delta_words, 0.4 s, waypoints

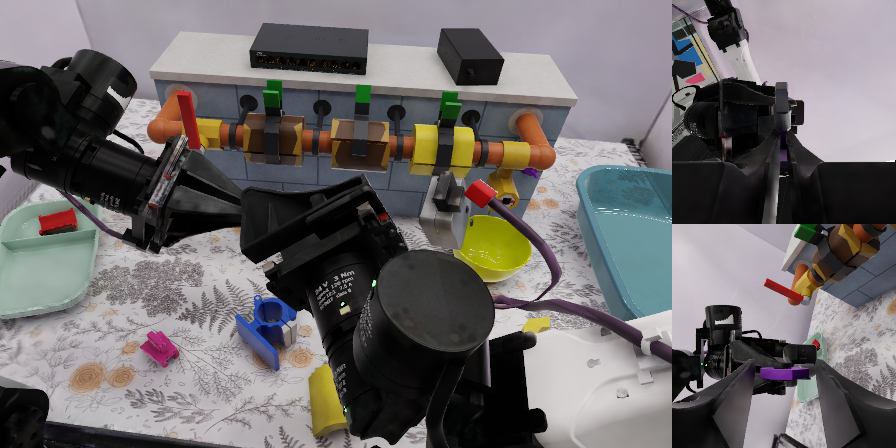R -42 266 290, -30 -8 95, 43 88 21, 52. L -66 277 297, 91 40 -9, 24 -33 91, 7. Camera 519, 3 69 72, 100 -4 0

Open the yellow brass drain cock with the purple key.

R right 0 tipaway 0 close 52 L tipaway 0 close 7
